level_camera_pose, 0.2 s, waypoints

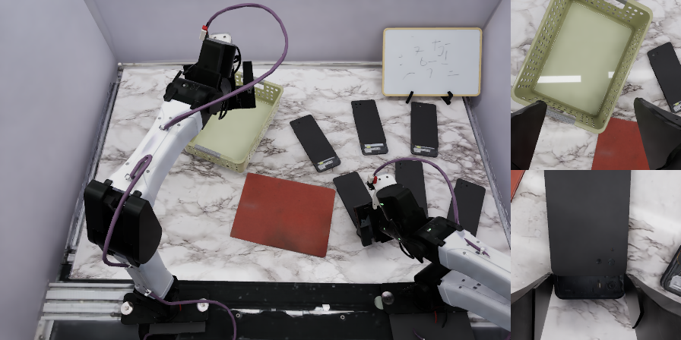R 280 916 344, -19 80 58, 95 -1 32, 75. L -87 691 581, 6 65 76, 100 -9 -1, 92. Camera 940, -2 87 49, 100 2 0
R570729336481580558595499532075 L478673395506565576600491499092

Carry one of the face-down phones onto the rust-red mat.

R569722337481579559595499532062
